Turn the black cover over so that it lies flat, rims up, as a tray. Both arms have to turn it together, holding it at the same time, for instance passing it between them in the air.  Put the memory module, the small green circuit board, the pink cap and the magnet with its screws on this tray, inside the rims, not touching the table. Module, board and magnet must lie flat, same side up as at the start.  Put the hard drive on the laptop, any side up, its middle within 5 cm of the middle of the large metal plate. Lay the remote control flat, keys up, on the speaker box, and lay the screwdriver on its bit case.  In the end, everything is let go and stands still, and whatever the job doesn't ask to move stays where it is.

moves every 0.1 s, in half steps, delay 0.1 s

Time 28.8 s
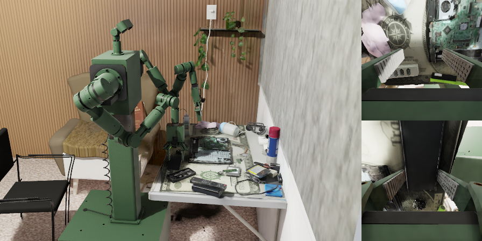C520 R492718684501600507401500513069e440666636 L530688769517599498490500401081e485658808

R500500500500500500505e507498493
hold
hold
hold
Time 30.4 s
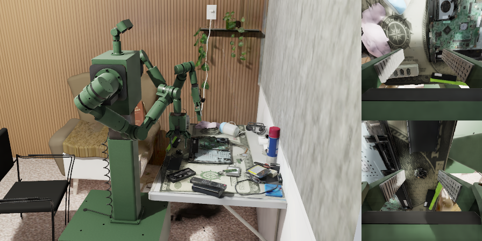C520 R496707704502598519401500513069e448658641 L530688769517599498490500401081e485658808

R501510514502500500493
R500502502500500500494e507500489
Re509500489
hold
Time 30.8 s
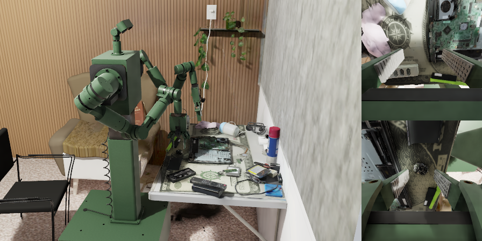C520 R497709707502598521401499512058e448658641 L530687769517599498490500401081e485658808

hold
hold
R498512502500514500500
R501522506500530500500
R498528504500524500500
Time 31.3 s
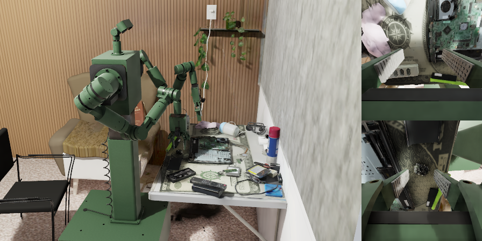C520 R497710707503598521401500517057e448658641 L530687769517599498490500401081e485658808

R498532502500514500500e500512480
R498520500500508500495e508506479
R502506498500502500495
R500500500500500500489
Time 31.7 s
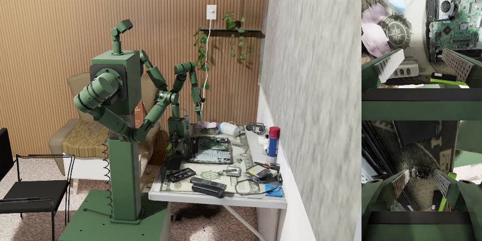C520 R497715708506598520405500530054e446660639 L530687769517599498490500401081e485658808

R500500500500500500489
R500500500500500500489
R500500500500500500489
R500500500500500500495
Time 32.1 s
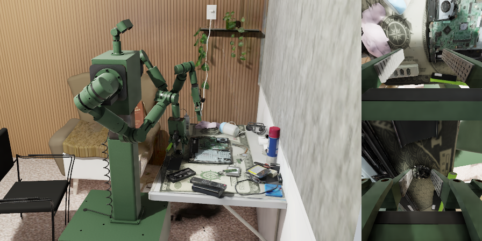C520 R497715708506598520405500530043e446660639 L530687769517599498490500401081e485658808

R500500500500500500495
R500500500500500500495
R500500500500500500505
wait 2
R497468486500496500500
R495436474500494500500
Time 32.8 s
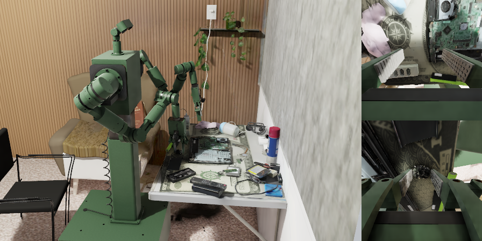C520 R497714707506598520405500530043e446661638 L530687769517599498490500401081e485658808

R487456435500482500500
R478484396500472500500e504534421
R484520425502482500500e493532430
R494542458500492498500
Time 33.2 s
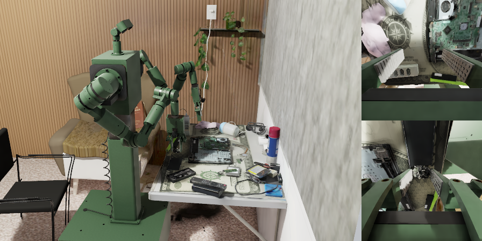C520 R493707692503598521401499516043e448663630 L530687769517599498490500401081e485658808

R496526482
R498506496
hold
hold
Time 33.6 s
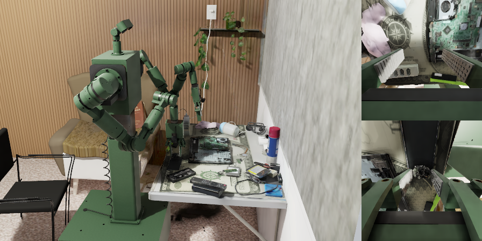C520 R492712689503598521401500514043e446666625 L530687769517599498490500401081e485658808

hold
R502510500
R502522500
R500514498500500502514
R498502498500500502514
R500500500500500500512
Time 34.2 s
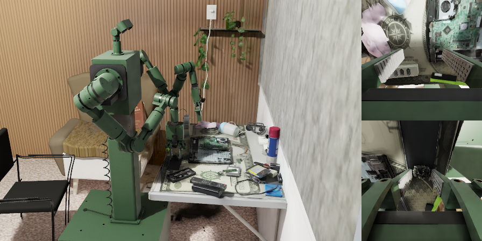C520 R493714689502598521401499514049e446667624 L530687769517599498490500401081e485658808

hold
hold
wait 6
R506468499502502498500
R514434499502506498500
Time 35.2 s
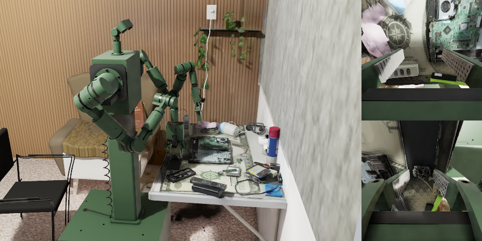C520 R493714689502598521401499514055e446667624 L530687769517599498490500401081e485658808

R568448499511530489505
R620470496518550480505
R630486489518554480500
R632496491518556480500
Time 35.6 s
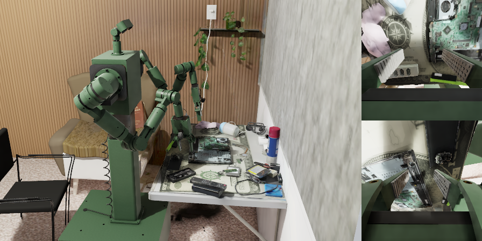C520 R511703688519594527409507540058e448665625 L530687769517599498490500401081e485658808

R630500489518558480500
R628500489518556480500e486504518
R630500491518556480500e490498525
R626500491518556480500
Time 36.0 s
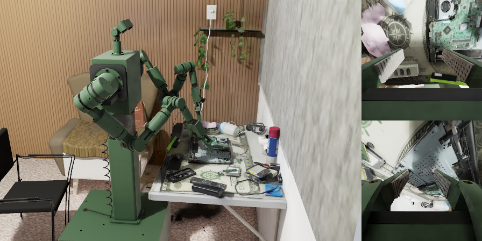C520 R541703686546585526437511577058e447665626 L530687769517599498490500401081e485658808

R628500489518556480500
R628500489518556480500
R622514492518552480500
R608530493516546482500
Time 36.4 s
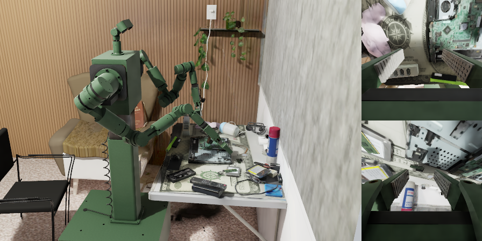C520 R569703684568573512477505597058e450661632 L530687769517599498490500401081e485658808

R566540493509528491500
R528544497502512496500
R510526499
R500504500e507498493
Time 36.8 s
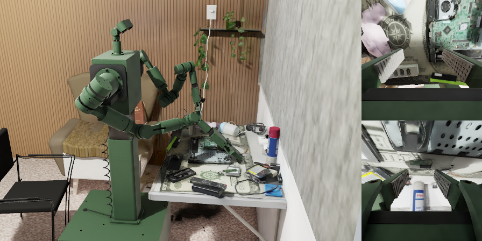C520 R582712683574567503496500600058e455655637 L530687769517599498490500401081e485658808

Re505500491
hold
hold
hold
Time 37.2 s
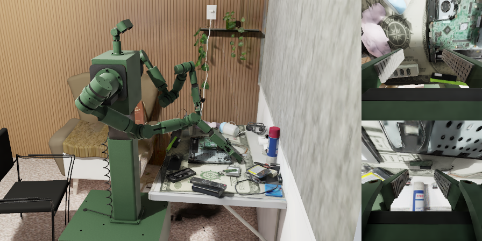C520 R582712683574567503496500600058e456654636 L530687769517599498490500401081e485658808

hold
hold
R502512498
R504524498
R504516498
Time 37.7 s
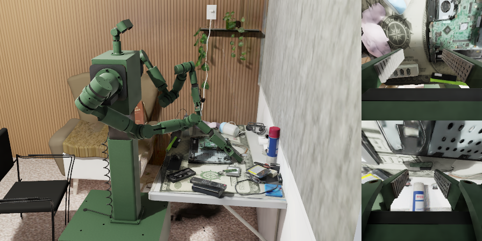C520 R582714683574567503496500600058e456654637 L530687769517599498490500401081e485658808

hold
hold
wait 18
R500500500500500500495
R500500500500498500495
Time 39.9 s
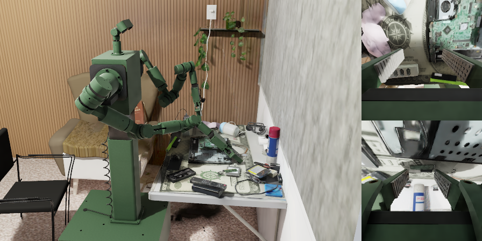C520 R582715682574567503496500600058e456654637 L530687769517599498490500401081e485658808

R500500500500498500495
R500502500500500500491
R500500500500500500491
R500498500500500500491
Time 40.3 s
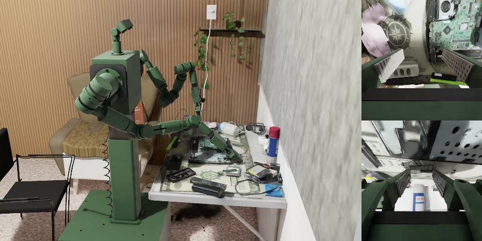C520 R582715682574567503496500600050e456654637 L530687769517599498490500401081e485658808

R500500500500500500492
R500500500500500500495
R500500500500500500495
hold
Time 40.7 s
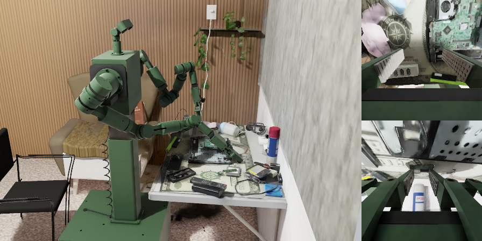C520 R582715682574567503496500600034e456654637 L530687769517599498490500401081e485658808

hold
R500500500500500500526
R500500500500500500526
R500500500500500500519
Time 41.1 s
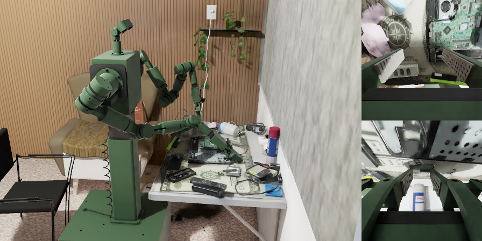C520 R582715682574567503496500600048e456654637 L530687769517599498490500401081e485658808

hold
hold
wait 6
R500504500
R498506500
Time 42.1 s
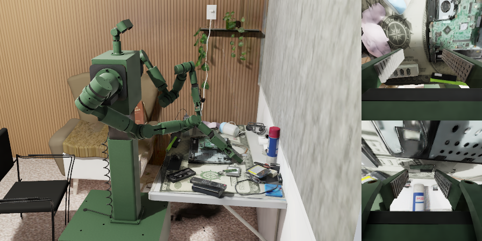C520 R582715682574567503496500600059e456654637 L530687769517599498490500401081e485658808

R498504500
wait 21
R500502500
hold
hold
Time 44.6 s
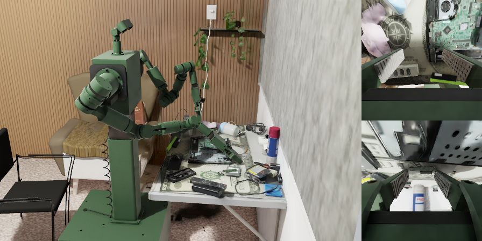C520 R582716682574567503496500600059e455654637 L530687769517599498490500401081e485658808

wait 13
R500502500
hold
hold
hold
hold
hold
hold
hold
hold
hold
hold
R500500500500500500495
R500500500500500500495
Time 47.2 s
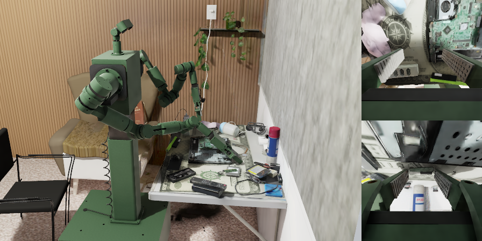C520 R582716682574567503496500600059e455654637 L530687769517599498490500401081e485658808

R500500500500500500495
R500500500500500500491
R500500500500500500495
R500500500500500500491
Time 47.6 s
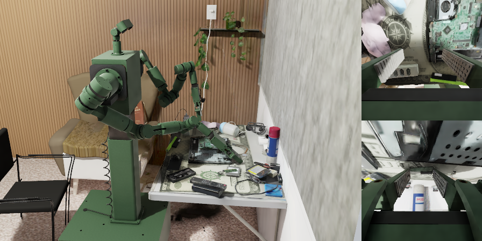C520 R582716683574567503496500600050e455654637 L530687769517599498490500401081e485658808

R500502500500500500491
R500502500500500500495
R498502498500500502495
R498502498500500502495
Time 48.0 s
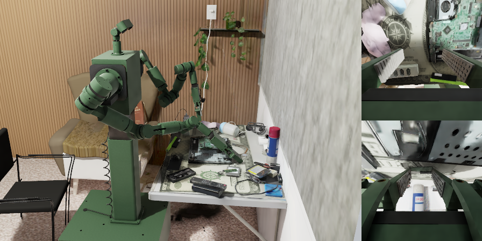C520 R582716683575567503496500600048e455654637 L530687769517599498490500401081e485658808

R500500500500500500505
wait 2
R492476497500498500500
R483450496500494500500
R481460496500490500500
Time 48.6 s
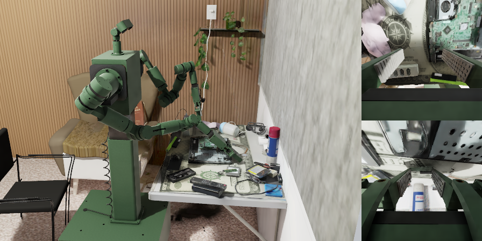C520 R581714682574567504495500600048e455655636 L530687769517599498490500401081e485658808

R480480496500490500500
R477488494500490500500
R475488494500490500500e488524465
R475490494500490500500e490520465
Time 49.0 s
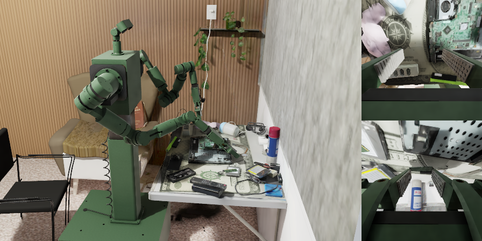C520 R577707682574567509487500599048e451661631 L530687769517599498490500401081e485658808

R477490492500490500500
R477492492500490500500
R477490494500490500500
R475492494500490500500
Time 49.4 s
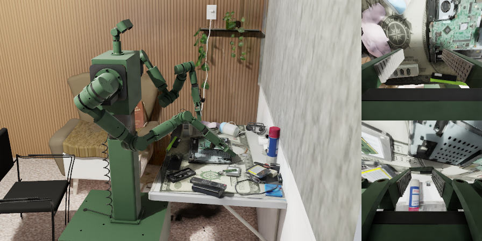C520 R571705680572567516479500598048e448665624 L530687769517599498490500401081e485658808

R475494494500488498500
R473498493500488500500
R473500493500488500500
R475500494500490500500
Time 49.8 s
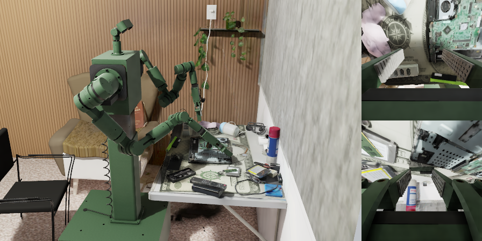C520 R565704679571567522470500595048e445669619 L530687769517599498490500401081e485658808

R473500493500490500500
R473500493500488500500
R473502493500488500500
R475500494500488500500
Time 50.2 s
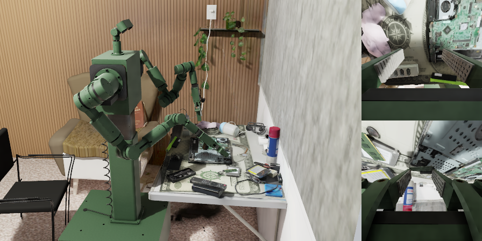C520 R559704678569567528462499593048e441671613 L530687769517599498490500401081e485658808

R475500492498490500500
R473500493498490498500e479510486
R471500495500488500500e476512482
R471500493500488500500
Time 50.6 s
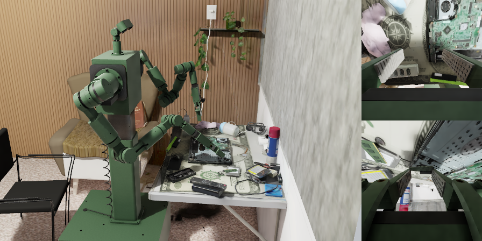C520 R553704677566567534454500589048e437673609 L530687769517599498490500401081e485658808

R473500493500488500500
R471500493500488500500
R473500493500488498500
R471500493500488500500
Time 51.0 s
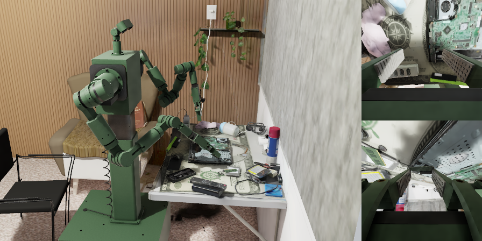C520 R547703675563567540446500584048e434675603 L530687769517599498490500401081e485658808

R471500491500488500500
R471500491500488500500
R471500493500488500500
R471500493500486500500
